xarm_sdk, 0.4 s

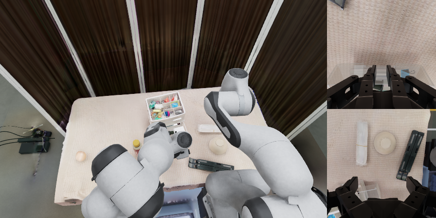R 328 -256 322, 0 2 -100, -100 2 0, 85. L 309 -27 114, 39 8 -92, -20 98 1, 20. Camera -166 43 1182, 56 -2 -83, -7 -100 -3
right.set_servo_cartesian([327.9, -256.3, 322.1, 179.8, 0.9, -91.0])
right.set_gripper_position(850)
left.set_servo_cartesian([308.7, -27.4, 113.9, 179.6, 23.2, -168.8])
left.set_gripper_position(199)

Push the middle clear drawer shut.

left.set_servo_cartesian([367.2, -19.4, 112.0, 179.7, 29.5, -169.5])
left.set_gripper_position(198)
